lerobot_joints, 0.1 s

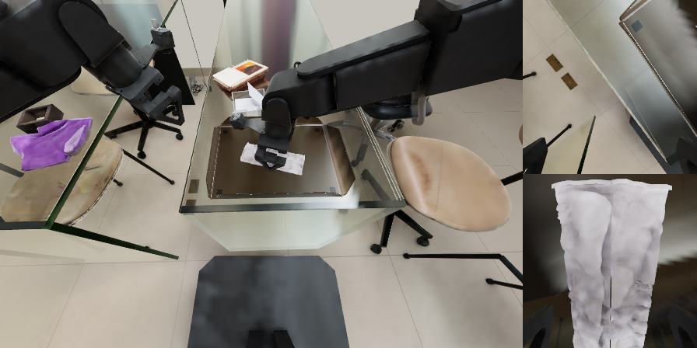R joints -90 16 113 -101 -90 -10 66, 497 -8 30, 1 2 -100, 96 -27 0, 87. L joints 69 -56 -65 114 78 20 -88, 527 233 143, 20 -14 -97, -58 -82 0, 99. Torso joints 140. Base. Camera 222 24 396, 50 0 -86, 0 -100 0
{"right_j1.pos": -90.2, "right_j2.pos": 16.1, "right_j3.pos": 112.8, "right_j4.pos": -100.6, "right_j5.pos": -89.9, "right_j6.pos": -10.4, "right_j7.pos": 66.3, "right_grip.pos": 87, "left_j1.pos": 69.0, "left_j2.pos": -55.8, "left_j3.pos": -65.4, "left_j4.pos": 114.4, "left_j5.pos": 78.2, "left_j6.pos": 19.7, "left_j7.pos": -87.6, "left_grip.pos": 99, "t1.pos": 140.0, "forward.pos": 0.0, "left.pos": 0.0, "turn_left.pos": 0.0}

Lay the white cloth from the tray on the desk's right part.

{"right_j1.pos": -89.7, "right_j2.pos": 16.0, "right_j3.pos": 112.8, "right_j4.pos": -100.4, "right_j5.pos": -89.4, "right_j6.pos": -10.4, "right_j7.pos": 66.2, "right_grip.pos": 88, "left_j1.pos": 69.0, "left_j2.pos": -55.8, "left_j3.pos": -65.4, "left_j4.pos": 114.4, "left_j5.pos": 78.2, "left_j6.pos": 19.7, "left_j7.pos": -87.6, "left_grip.pos": 99, "t1.pos": 140.0, "forward.pos": 0.0, "left.pos": 0.0, "turn_left.pos": 0.0}
